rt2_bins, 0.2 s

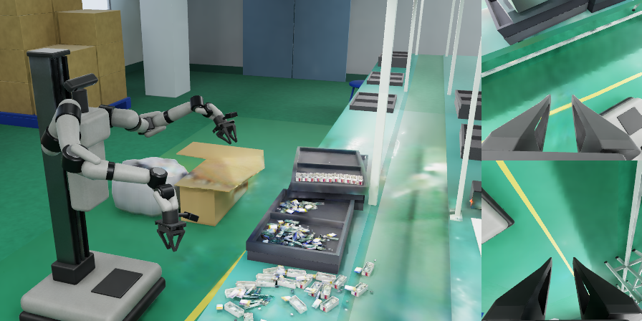R 566 -300 -21, 8 -17 -98, 87 -46 15, 34. L 513 463 127, 64 -30 -70, -45 -89 -3, 34. Base. Camera 1309 -1713 875, -31 89 -34, 94 33 0

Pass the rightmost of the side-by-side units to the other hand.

0 120 115 155 130 141 149 158 113 148 148 124 124 137 158 128 128 128
